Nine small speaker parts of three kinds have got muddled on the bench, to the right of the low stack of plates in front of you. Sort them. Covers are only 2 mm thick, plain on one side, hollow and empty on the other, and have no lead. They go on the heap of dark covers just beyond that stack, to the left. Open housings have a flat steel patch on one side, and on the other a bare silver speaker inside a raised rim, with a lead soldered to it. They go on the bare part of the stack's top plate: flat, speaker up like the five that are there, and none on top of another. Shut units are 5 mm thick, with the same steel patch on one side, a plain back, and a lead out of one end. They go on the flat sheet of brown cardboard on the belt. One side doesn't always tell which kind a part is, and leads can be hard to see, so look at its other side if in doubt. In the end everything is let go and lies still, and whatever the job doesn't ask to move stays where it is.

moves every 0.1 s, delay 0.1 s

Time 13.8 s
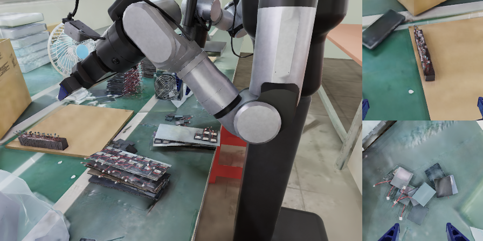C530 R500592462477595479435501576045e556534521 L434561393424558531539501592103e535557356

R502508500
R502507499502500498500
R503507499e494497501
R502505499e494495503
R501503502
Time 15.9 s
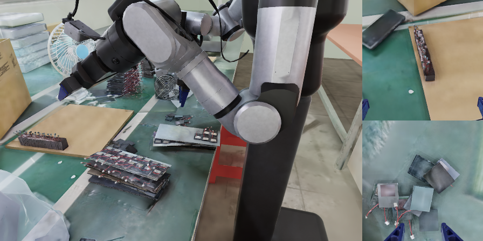C530 R498604461485599494487504599036e545537514 L434561393424558531539501592103e535557356

R498506498500512497494
R498505499501510498500e491497498
R498503500501505499500e492494502
hold
hold
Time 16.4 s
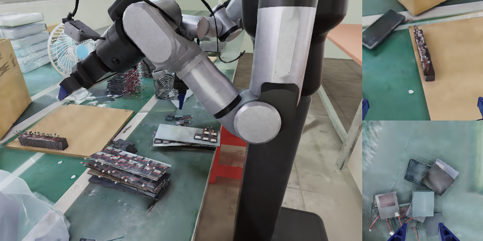C530 R498606460487599497500503600031e544537512 L434561393424558531539501592103e535557356

hold
hold
R499511500493502501500
R497523501487504501500
R499523505492504499500
R499516501
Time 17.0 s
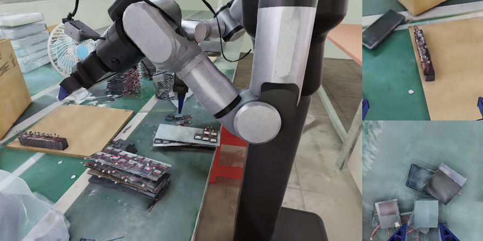C530 R497612461487598486503514599031e548537514 L434561393424558531539501592103e535557356

R498508497
R500506499
R500504500
R500504499
R500502498
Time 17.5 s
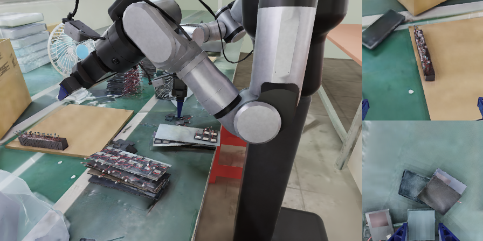C530 R496615460487598486503515599031e549538514 L434561393424558531539501592103e535557356

hold
R500501499500499501484
R500501499500499501484
R501500499500500500490
R501501500501500500493
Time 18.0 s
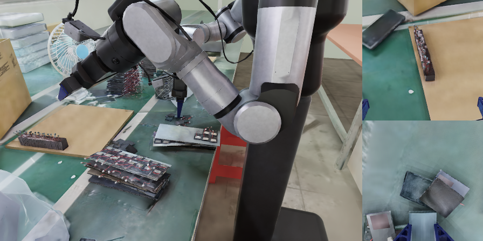C530 R496615460486598486503515599022e549538514 L434561393424558531539501592103e535557356

R501501500501500500493
R501501500500500500493
R503492501
R505484502500500501490
R506468504500501506490
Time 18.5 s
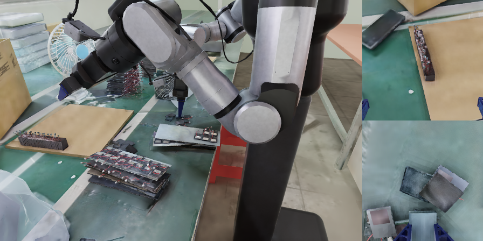C530 R498613460486598487503514599022e550537516 L434561393424558531539501592103e535557356

R508456505500501510490
R509453505500501512490
R510455504500501513490
R506473502500500508490
R501490499
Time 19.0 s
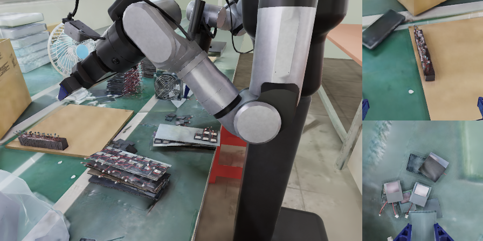C530 R503594463470595487502514599022e557533523 L434561393424558531539501592103e535557356

R497498500
R498498501
R498498501
R497498500
R498499500
hold
R485500495500498502490
R471501490501495504490
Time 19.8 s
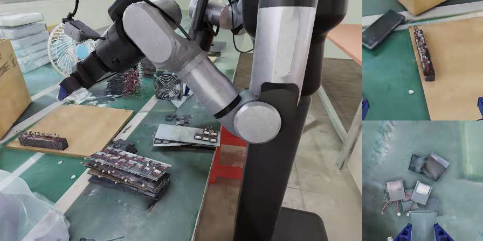C530 R500593462469594487501514599022e556533522 L434561393424558531539501592103e535557356

R477502492501496503490
R479503492501496502490
R472504490501495503490
R467503488500495504490
R467504489501495504490
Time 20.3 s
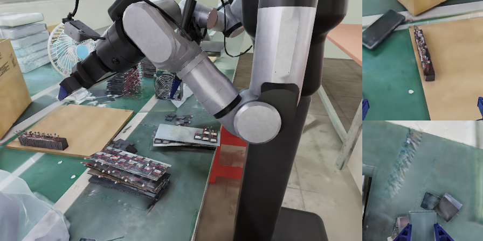C530 R486594457464592485491513599022e547534517 L434561393424558531539501592103e535557356

R467504488501494504490
R468504488501494504490
R468504489501495504490
R466504488501494504490
R467504489501494504490
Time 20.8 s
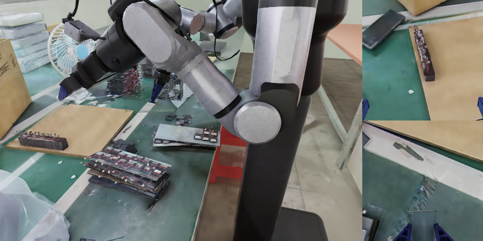C530 R468595451458589482479510597022e537534511 L434561393424558531539501592103e535557356

R468504489501495504490
R468505488501495504490
R467504489502495504490
R467505490502495504490
R467506489501494504490
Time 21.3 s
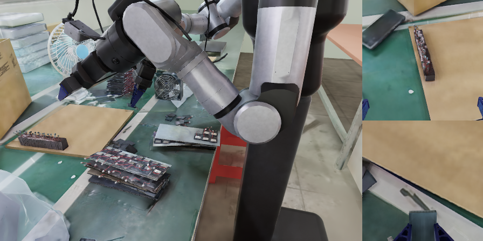C530 R451596444453586479469506595022e529532503 L434561393424558531539501592103e535557356

R469508489501494503490
R469511490501495503490e487500477
R469515490501495503490e488501475
R472515492501497503490
R480519495501498502490
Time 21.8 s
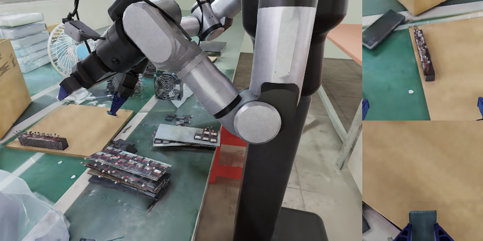C530 R436602439449583476459502591022e522532493 L434561393424558531539501592103e535557356

R487525496501498502490
R495523499
R499516501
R500510501
R502508500
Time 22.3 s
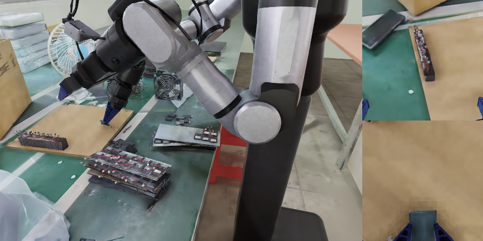C530 R432610438448582475458500591022e520532487 L434561393424558531539501592103e535557356

R502506500500500499514e497496501
R502505500500500499514e496494502
R499500502501500500510
R500499502
R501490502
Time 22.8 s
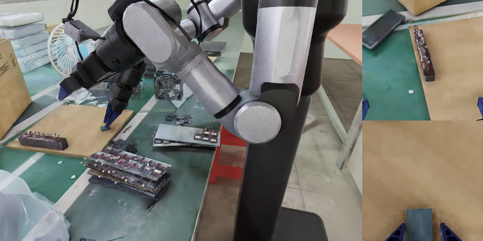C530 R432611437449582475458501591034e520531488 L434561393424558531539501592103e535557356

R503482503
R502472502
R502467502
R501478500
R500493499
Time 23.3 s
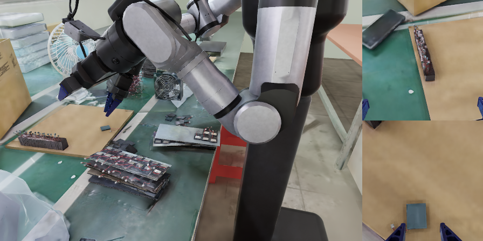C530 R433599439448582476458500591034e520529493 L434561393424558531539501592103e535557356

hold
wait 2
R515503505500505497500
R529504510500510494500
R536504510500511493500
R535503509500511493500
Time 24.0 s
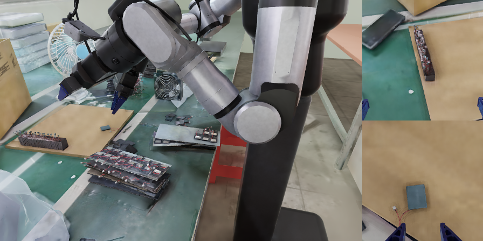C530 R442600442452586482469503595034e522530496 L434561393424558531539501592103e535557356

R530502508500509494500
R530502508500510494500
R533503509500511493500
R530503508500510494500
R529502509500510494500
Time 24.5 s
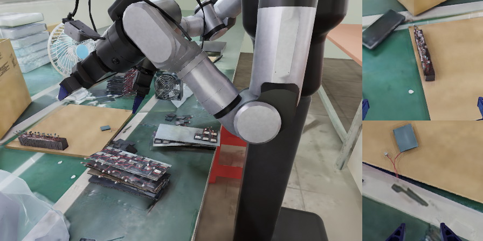C530 R459602447460591491489505599034e528534500 L434561393424558531539501592103e535557356

R533502510500511493500
R530503509500510494500e515511503
R530503509500510494500e515511503
R533503509499512493500
R530502508499510494500
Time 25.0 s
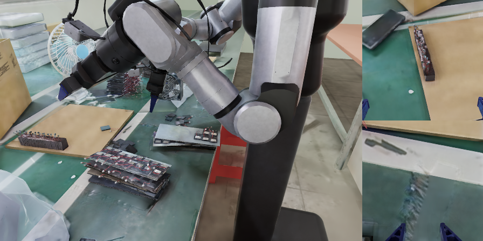C530 R475604453470595498510505599034e534538502 L434561393424558531539501592103e535557356

R531503509500510494500
R532503509500511494500
R529503508500510494500
R516501505500505497500e501495509
R513501504500504497496e498492510
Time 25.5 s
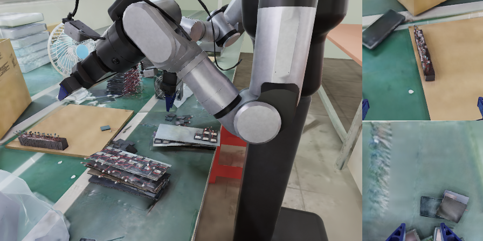C530 R489605457480598502527504596034e540540505 L434561393424558531539501592103e535557356

R514501505500504497500
R515501503500504497500
R513501503500504497500
R510501503500503498500e497492508
R508501503500503499500e495489510
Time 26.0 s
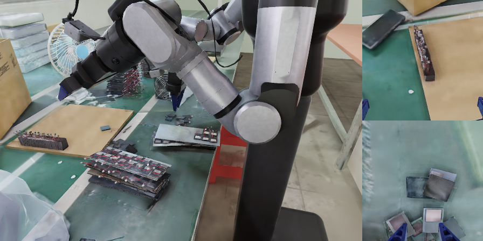C530 R495606459485599503534502594031e540538508 L434561393424558531539501592103e535557356

R507500503501502499500
R507500501
R507500502500502498500
R507501502e496492507
R503501501e495492506
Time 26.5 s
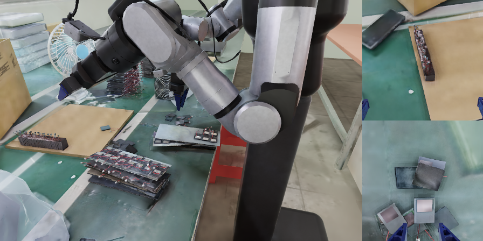C530 R498606460488599504538501592031e539536510 L434561393424558531539501592103e535557356

hold
hold
hold
R499513499497501502500
R498525500494502503500
R501525505496502500500
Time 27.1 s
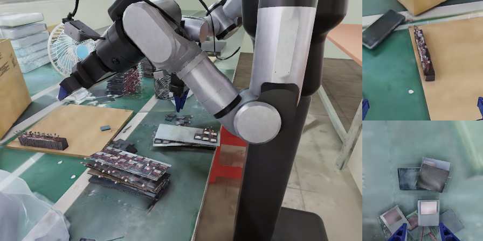C530 R497611459485599499538507592031e540535512 L434561393424558531539501592103e535557356

R500518504
R499511501
R501507500
R500504500
R500503500
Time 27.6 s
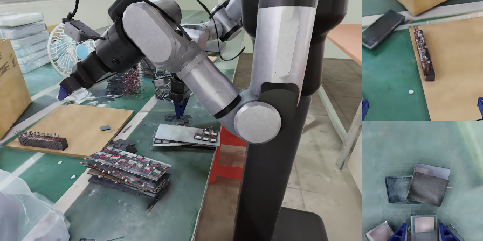C530 R497616460485599498539507592031e543536512 L434561393424558531539501592103e535557356

R500501500501500500483
R501501500501499500483
R501501500500500500489
R500500500500500500492
R500500500500500500492
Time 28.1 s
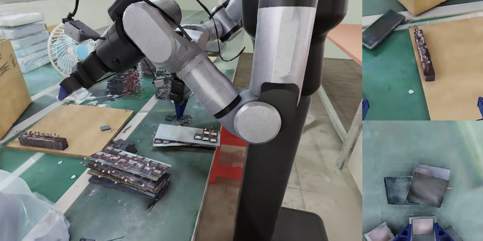C530 R497616460485599499539507592022e543536513 L434561393424558531539501592103e535557356

R500500500500500500492
R502492500500500501490
R504484500501500502490
R507468499502500506490
R509456498503500509490
R511453496504500510490
R511456496504500511490
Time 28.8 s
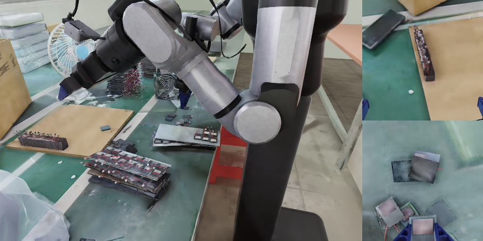C530 R501600460475597504540506591022e543534515 L434561393424558531539501592103e535557356

R506474496502499507490
R503491497e494493503
R500499501e494494503
hold
hold
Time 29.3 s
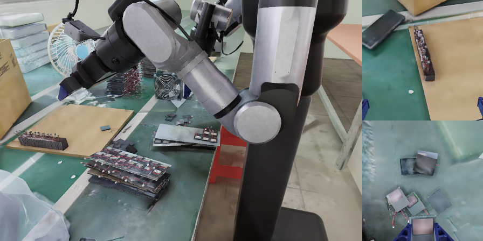C530 R503594459469595506539507592022e541533515 L434561393424558531539501592103e535557356

hold
R485500499501498500490
R470502497502496501490
R469501497501497502490
R471502498501498501490e479486496
R466502497501497501490e475484494
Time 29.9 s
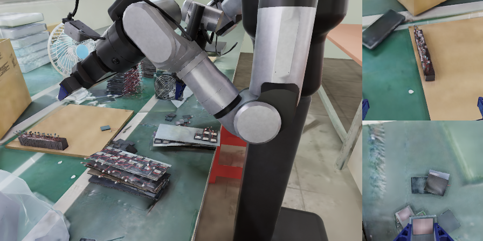C530 R493595457468595505534506594022e536531513 L434561393424558531539501592103e535557356

R461502498502496501490
R475502498502497501490
R474502498502498501490
R468503496501497501490
R463502497501497501490
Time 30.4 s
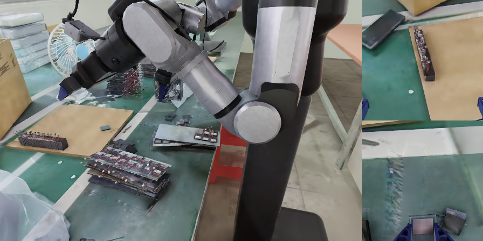C530 R477596456466594506527504596022e527526509 L434561393424558531539501592103e535557356

R474501499
R473501498501498501490
R468502496502496501490
R462502496502496502490
R475502498
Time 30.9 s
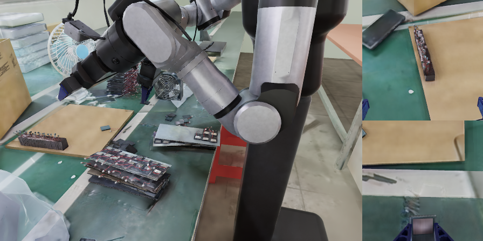C530 R461597454464593506520502598022e521524502 L434561393424558531539501592103e535557356

R475502499501498500490
R468503497501496501490
R462503497502497502490
R475503499
R476506498501498500490
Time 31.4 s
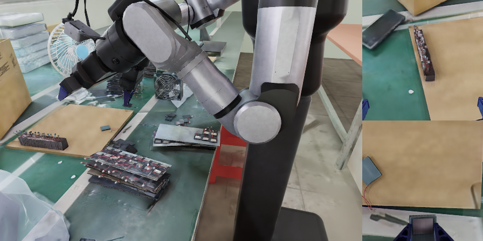C530 R447598452462592506515500599022e515521493 L434561393424558531539501592103e535557356

R470511498501497501490
R465512498502497501490
R478508501
R485514501
R485524500500499501490
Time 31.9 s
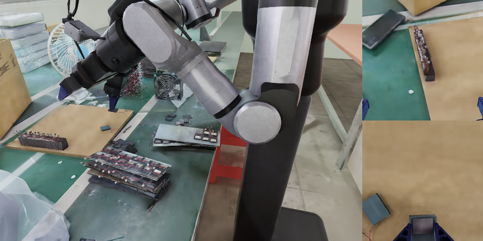C530 R434604451461592506510498599022e511520482 L434561393424558531539501592103e535557356

R491522500
R498515505
R500510502
R501508500
R501504500501500500514
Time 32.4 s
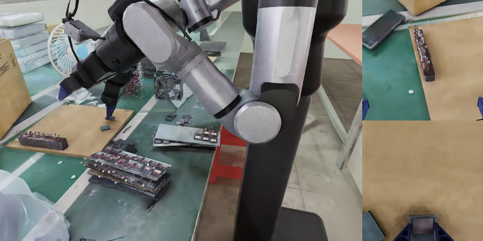C530 R432611451460592505509498600022e511522475 L434561393424558531539501592103e535557356

R501502501501500500514
R500500500500500500510
R500498501
R501489502e496492510
R502481503e495488517
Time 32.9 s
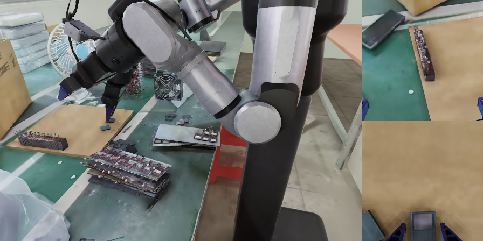C530 R433610451461592505510499600034e511521476 L434561393424558531539501592103e535557356

R501472504
R502468502
R500479500
R499492498
hold
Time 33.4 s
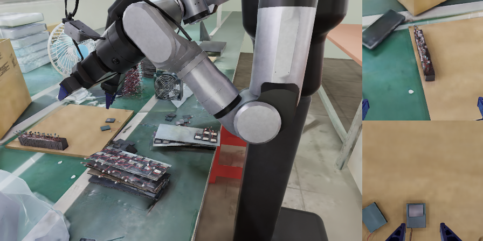C530 R433600452460591506509498600034e510516485 L434561393424558531539501592103e535557356

hold
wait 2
R511501503500495498500
R521502505501490496500
R530505508502486495500
R535505506501483495500
